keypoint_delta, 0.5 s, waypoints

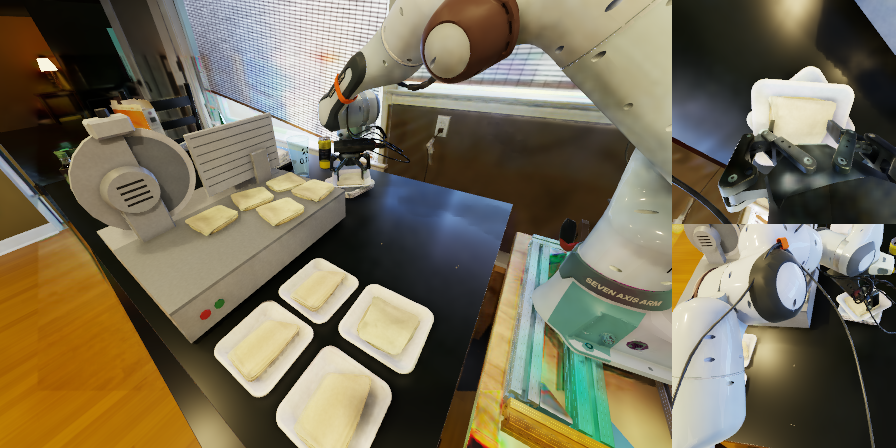R 39 426 859, 1 100 -1, -100 1 -3, 88. Camera 473, -2 59 80, 100 4 0

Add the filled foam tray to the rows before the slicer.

R533462499427508498508489502
